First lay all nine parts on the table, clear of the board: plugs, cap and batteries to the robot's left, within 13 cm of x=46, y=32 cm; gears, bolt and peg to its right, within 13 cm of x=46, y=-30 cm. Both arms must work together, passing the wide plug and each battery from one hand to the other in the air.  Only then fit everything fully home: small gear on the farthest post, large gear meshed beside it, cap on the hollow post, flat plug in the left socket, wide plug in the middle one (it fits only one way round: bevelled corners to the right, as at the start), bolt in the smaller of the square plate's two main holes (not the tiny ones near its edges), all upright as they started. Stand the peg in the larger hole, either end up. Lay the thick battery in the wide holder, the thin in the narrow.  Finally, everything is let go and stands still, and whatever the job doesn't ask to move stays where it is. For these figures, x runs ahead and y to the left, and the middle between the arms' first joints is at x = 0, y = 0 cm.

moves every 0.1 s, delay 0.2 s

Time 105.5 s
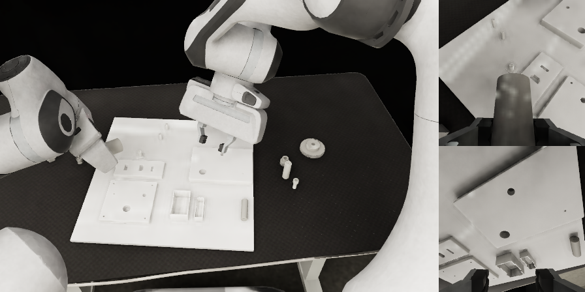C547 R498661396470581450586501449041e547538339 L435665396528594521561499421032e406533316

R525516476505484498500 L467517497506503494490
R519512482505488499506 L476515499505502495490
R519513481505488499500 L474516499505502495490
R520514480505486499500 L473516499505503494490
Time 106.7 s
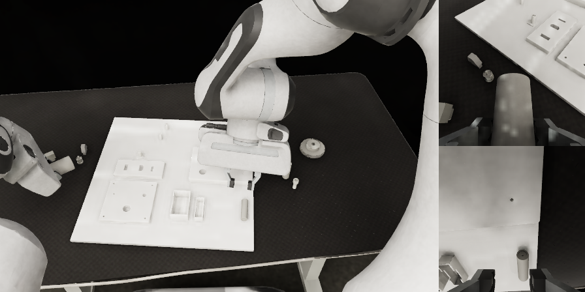C547 R514673377491585447599501485030e548535336 L408673389534590525560499420032e384542305

R505503499504496499500 L494518507503502497490
R502501501504497499500 L497519507502502497490
R501500503503498499500 L499519508502502498490
R501500504503499499500 L499520508502502498490
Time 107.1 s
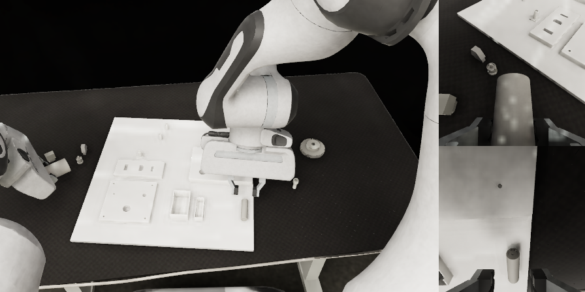C547 R516674374494585448599501490031e548535335 L406675389536590526560499420032e381544304

R501500504503499499500 L499521509502502498490
R501501504503499499500 L500519509503502499490
R500501503 L501517510503502499490
L502515510503502499490
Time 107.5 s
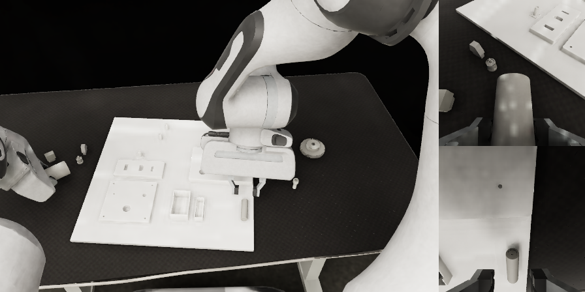C547 R516674374495586449600500491031e548534335 L405676389537589526560499420032e380546304

L502514510503502499490
L501513510503502500490
L501513510503502500490
L501512509
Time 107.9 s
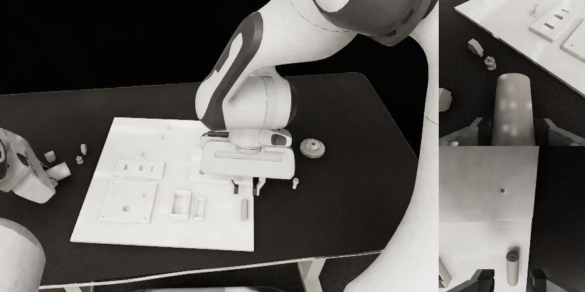C547 R516674375495587450600500492031e547534335 L405677389537589526560498420032e379547305

L502510507
L502506504
L501502501
hold
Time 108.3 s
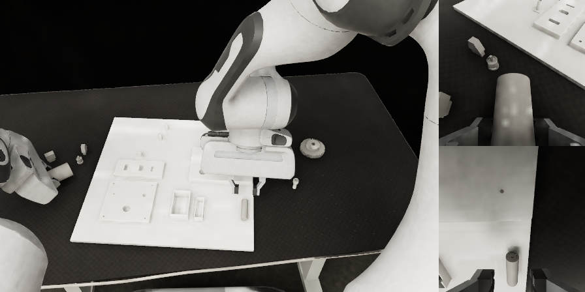C547 R516674375496587450600500492031e547534335 L406681391538588527558500419032e378550307

L499497498
L499497498
L499497498
L499497498
L499497498
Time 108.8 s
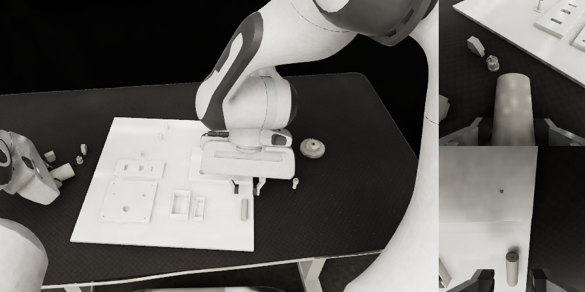C547 R516674375496587450600500491031e547534335 L406681391538588528558500419032e377551307

L499497498
L499497498
L499497498
R500506496 L499496498499500500518
R499513492 L499495498499500500518
R499516490 L499493498499500500518
R498518490 L499491498
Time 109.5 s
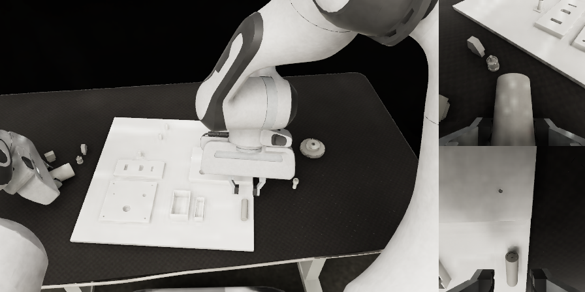C547 R517675375496587450600500491031e547534335 L406681391538588528558500419039e377551307

R497517493 L500483498
R496515496 L501478497
R496512499 L501476495
R496510500 L502481493
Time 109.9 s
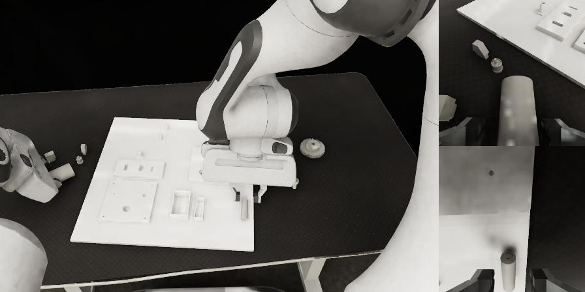C547 R517677372496587451600499491031e547535335 L405679393538588529558502419049e377550306

R496509500 L503484491497499500500
R496508500 L504486491497499499500
R496508500 L505487492497498499500
R496506501 L505486492497498499500
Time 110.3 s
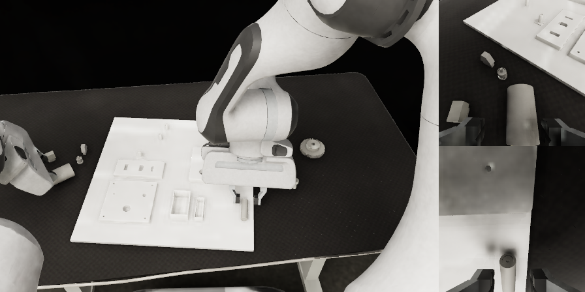C547 R517678371496587451600499491031e547535336 L404674393537588529557503418049e378547303

R496504502 L504486492497498499500
R497502503 L504486492496498499500
R498500504 L504488492496498499500
R499499503 L504491492496498499500
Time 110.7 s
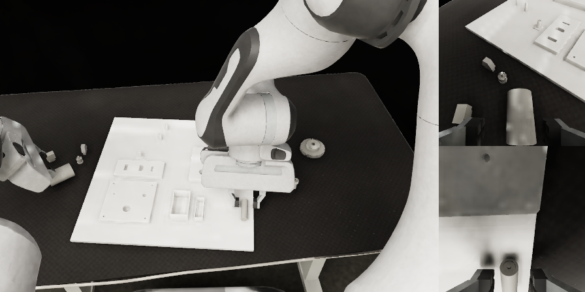C547 R517680370497587450600499492031e546536337 L405671393537588530557503418049e379546302

L504494492497498499500
L504496492497498499500
L504497492497498498500
L504497493497498498500
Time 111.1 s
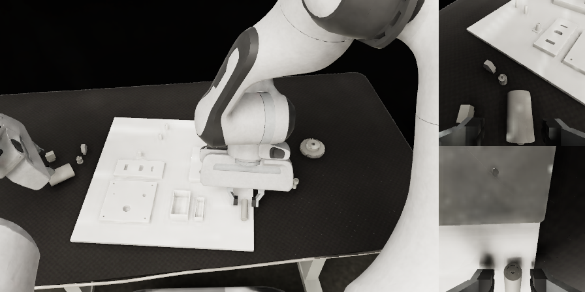C547 R516681372496587451600500491031e546537337 L404669393537588529557503418049e380544300

L503497494497498499500
L502497496
L501498498
hold
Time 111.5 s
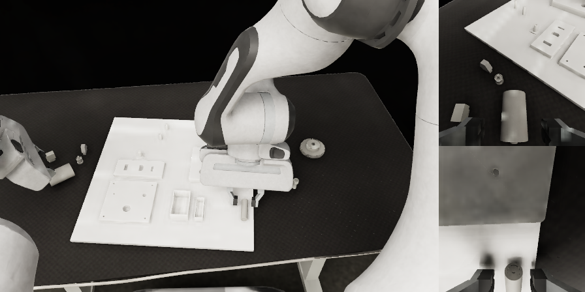C547 R516681372496587451600500491031e546537337 L405669391538588528558501419049e380543300

hold
hold
L500501502
L501501502
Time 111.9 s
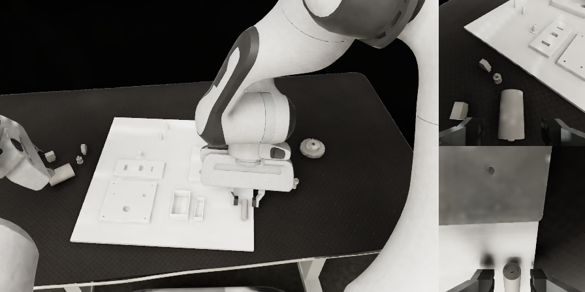C547 R516680371496587450600500491031e546537337 L405668391537589527559500419049e381542300

L501501502
L501501502
L501501502
L501501502
R500499500500499501469 L515498504
R500499500500500501469 L529494507500500501500
R500499500500500500482 L529494507
R500499500500500500487 L535491508500499502500
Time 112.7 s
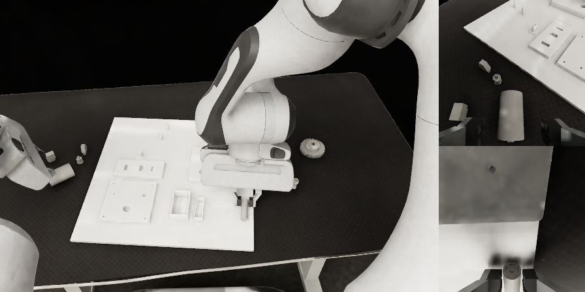C547 R516680371495587450600500491014e546537337 L408668391538589527559499419049e382542301

R500500500500500500487 L536489507499499503500
R500500500500500500487 L538487506499498504500
L541485506499498505494
L542484506499498506494
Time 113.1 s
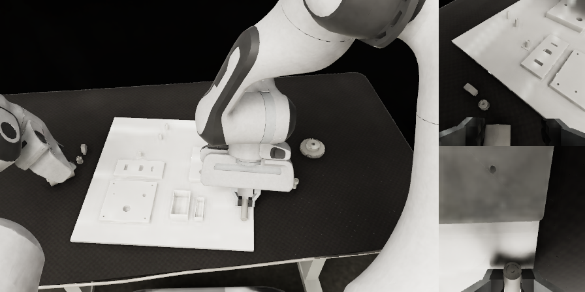C547 R516680371495587450600500491014e546537337 L418666394539589525559498419049e386540305

L541484506500498506500
R498492501 L541484506500498506500
R496484503500502500490 L540484506500498506500
R495477505 L539485506500498505500
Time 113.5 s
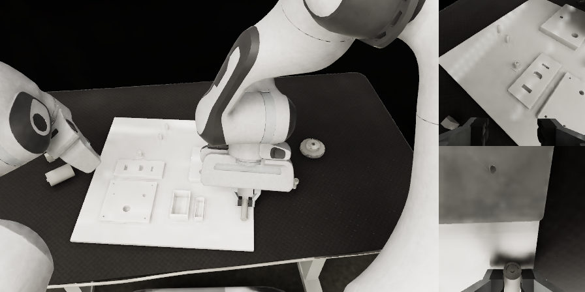C547 R516680371495586450600500491014e547537337 L432662397536590524560497420042e395536310

R488475512499508501490 L539486507500498505496
R482475519498513501490 L539486507500498505500
R477479524498516500490 L538487508500498505500
R474483527497518499490 L537486510500498505500
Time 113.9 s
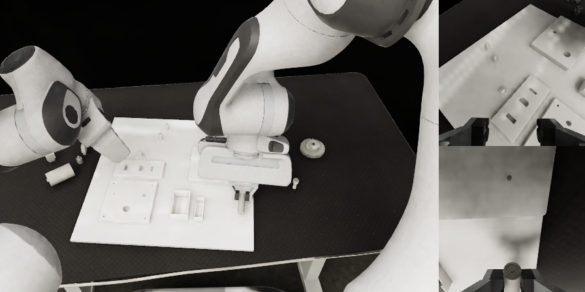C547 R514676373492586449599502488014e547535336 L447658399534591522561497420038e406532314

R472486527497519499490 L537485512500498505500
R472489527496519499490 L536485514500498505500
R470491530495520500490 L535486513500499504496
R468493532494521500490 L534487513499499504500
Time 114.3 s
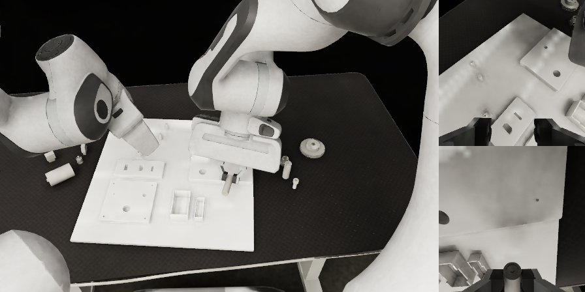C547 R505668382481584450595504470014e547535336 L462654401530593522562498421037e417529316

R472496529495518500490 L526490511499499503500
R471496531495519499490 L513494509499499503505
R469495532494520500490 L502497506
R471496528495518499490 L494500505
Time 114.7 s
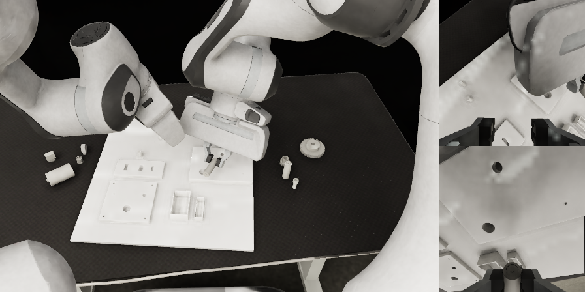C547 R498665389471582451589505455014e547537338 L473651403528594521562499422031e425527317

R471495529495518500490 L492501504
R472495528495517499490 L493501503
R474496526495516499490 L495500503
R479498521495513499490 L497500503
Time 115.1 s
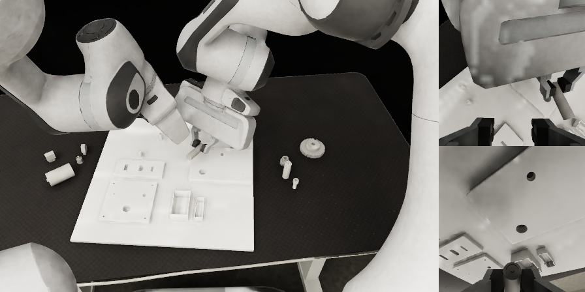C547 R489661398461580454580505440014e546540340 L473651403527594521563499422032e426527317

R482500517495511499490 L498499502
R485501514496510499490
R486501513496509499490
R487502511497508498490
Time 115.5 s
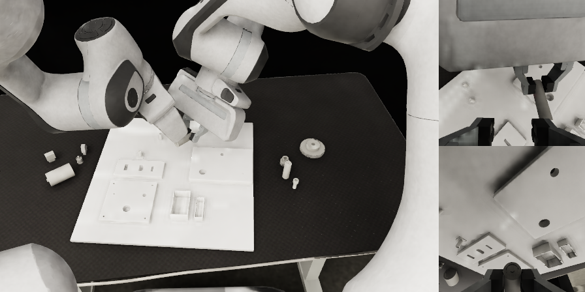C547 R484659403454578457572504431014e546542342 L472651404527594521563499422032e427527317

R488502510497508498490
R489502509497507498490
R489502509497507498490
R489503509498506498490
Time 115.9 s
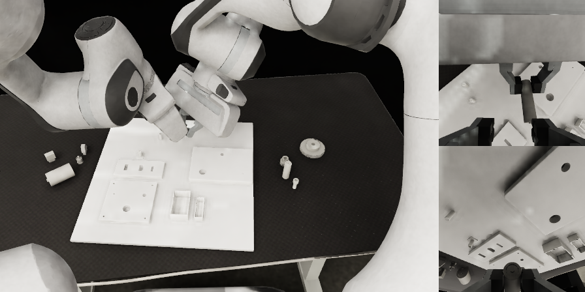C547 R481658406451577458568503427014e545543343 L472650404526594521563500422032e427527317

R491504507498505498490
R493505505498504498490
R494505503498504498490
R495506502498503497490
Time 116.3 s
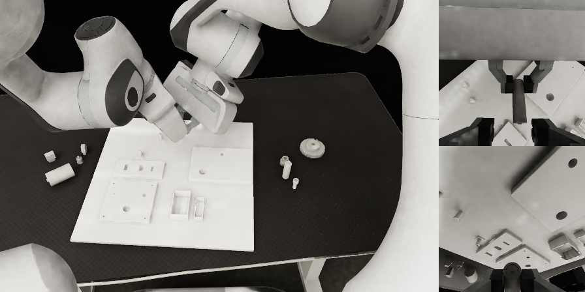C547 R479657408449576459565503424014e545544344 L472650404526594521563500422032e427527317

R495505502499503497490
R496505502499503497490
R496505502499502498490
R497505501
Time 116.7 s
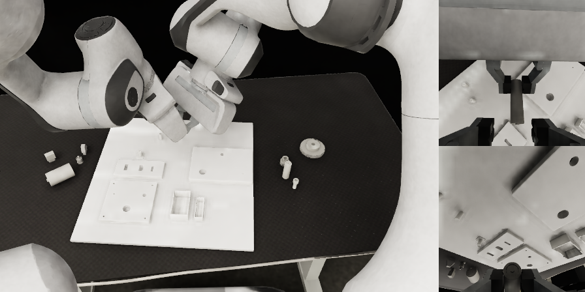C547 R479657409449576459564502423014e545544344 L472650404526594521563500422032e427527317

R499504501
R500502501
hold
R502499501
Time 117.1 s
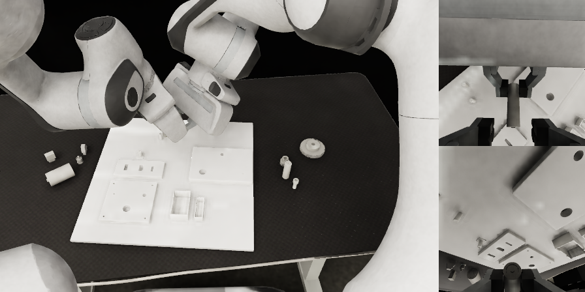C547 R478658409449576459563500422014e544545345 L472650404526594521563500422032e427527317

R502499501
R502499500
R502500500
R502500499
R502500499
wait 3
L502506502502500498500
L503511503503501498500
L503512503503501497500
L506515504502500497500
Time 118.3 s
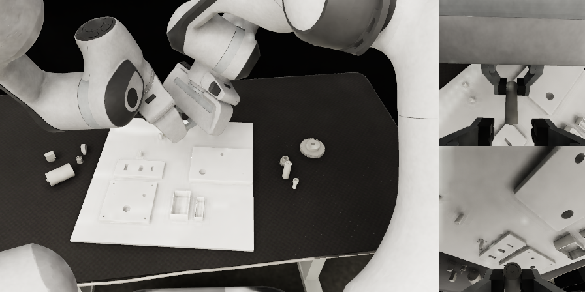C547 R478658409449576460563500422014e544545345 L472651404526594521562500422032e427527317

L509516505502500497500
L510516507501500497500
L511516507501500497500
L512516508501500497500
